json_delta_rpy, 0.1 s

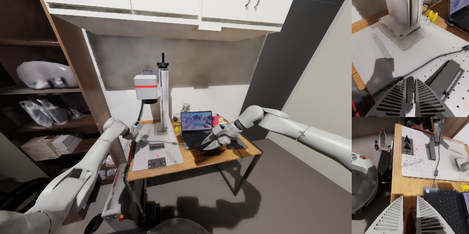R 523 -162 162, 19 55 -82, 93 17 33, 27. L 675 278 64, 51 -28 -82, -52 -86 -3, 17. Base. Camera 43 24 657, 87 1 -50, 1 -100 0

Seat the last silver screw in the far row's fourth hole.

{"left": {"position": {"x": 7.6, "y": -3.3, "z": 0.7}, "rotation": {"roll": 0.0, "pitch": -0.7, "yaw": 2.2}, "grip": 0.15}}
